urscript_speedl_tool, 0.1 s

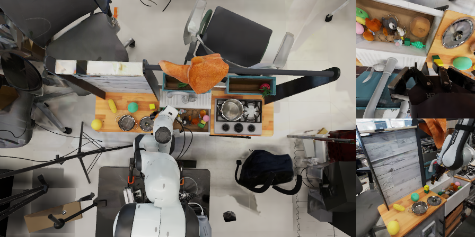R -77 1045 104, -7 92 40, -99 -1 -15, 56. Camera 1123, 1 100 5, 100 -1 0

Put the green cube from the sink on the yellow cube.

speedl(in_tool([0.044, -0.103, 0.072, 0.05, 0.11, 0.21]), a=5)
rq_move(93)
